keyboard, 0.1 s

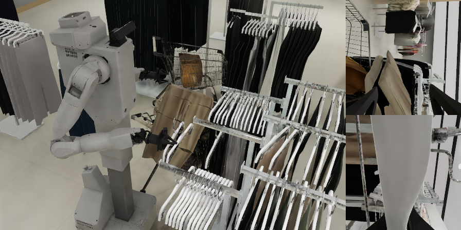R 12 1117 1353, 95 3 -31, 3 -100 0, 13. L -43 1207 2291, 99 14 -4, 14 -99 -3, 63. Camera 2338, 0 56 83, 100 0 0

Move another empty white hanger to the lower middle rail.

R> d12 w9 x13
